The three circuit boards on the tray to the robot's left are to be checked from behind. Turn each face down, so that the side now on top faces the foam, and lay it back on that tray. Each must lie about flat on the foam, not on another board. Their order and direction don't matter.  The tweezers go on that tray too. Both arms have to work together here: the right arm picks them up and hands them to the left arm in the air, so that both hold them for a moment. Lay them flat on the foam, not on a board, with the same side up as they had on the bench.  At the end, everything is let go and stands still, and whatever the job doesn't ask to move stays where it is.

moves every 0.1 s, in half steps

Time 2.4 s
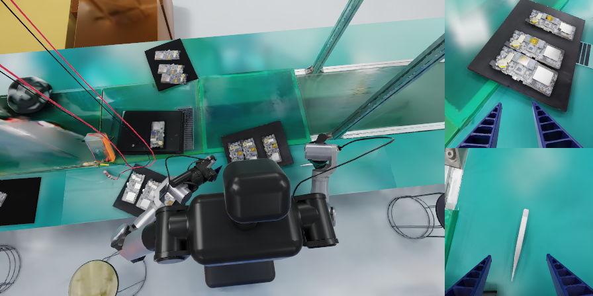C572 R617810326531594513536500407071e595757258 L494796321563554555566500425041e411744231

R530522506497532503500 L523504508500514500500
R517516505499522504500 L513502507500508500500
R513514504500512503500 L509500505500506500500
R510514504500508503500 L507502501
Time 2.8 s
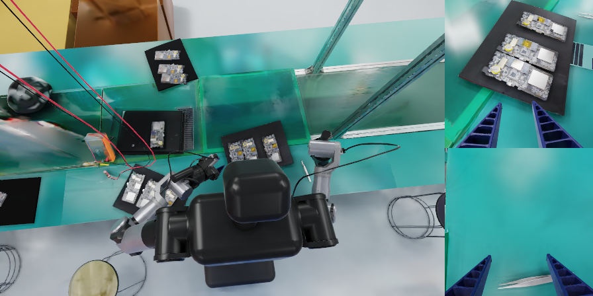C572 R621813327530595507523500403071e596757261 L497796322567554551561499421041e410743236

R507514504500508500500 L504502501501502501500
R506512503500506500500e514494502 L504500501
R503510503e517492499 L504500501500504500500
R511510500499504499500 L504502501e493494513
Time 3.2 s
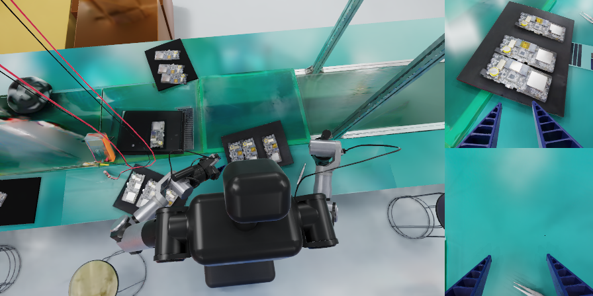C572 R623815327531595506519500402071e598756262 L498796322567554550560500420041e410743238

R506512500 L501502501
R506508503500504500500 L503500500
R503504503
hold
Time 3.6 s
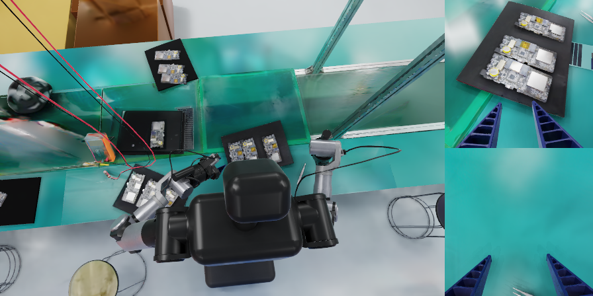C572 R624817327531595505517500401071e598756262 L498796322567554550560500420041e410743238

hold
hold
R490496496501486501500
R480494490500470500500
R477494481499464499500
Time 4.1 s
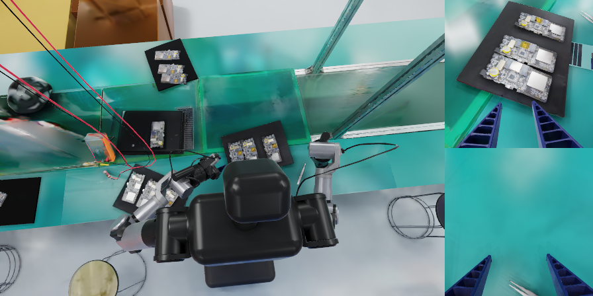C572 R621816326529595509530500405071e599756259 L499796322567554550560500420041e410743238

R475494483500464500500
R477494484500464500500
R477496484500464500500e531484460
R475498483500464500500e535480462
